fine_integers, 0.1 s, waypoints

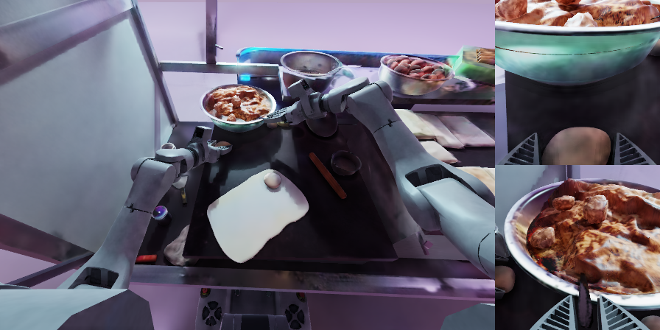R 698 -43 117, 44 69 -57, 84 -54 0, 21. L 635 155 16, 80 -29 -53, -35 -94 0, 70. Base. Head 0 50. Camera 53 23 580, 64 2 -77, 3 -100 0
69777,-4337,11673,-21549,-11686,-11179,2115,63503,15510,1638,25688,-4582,14222,7038,0,0,0,0,8779

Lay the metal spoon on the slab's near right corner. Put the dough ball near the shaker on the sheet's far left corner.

69679,-4368,11620,-21572,-11677,-11259,1235,63498,15570,1575,25596,-4482,14203,6147,-95,22,4,0,8780
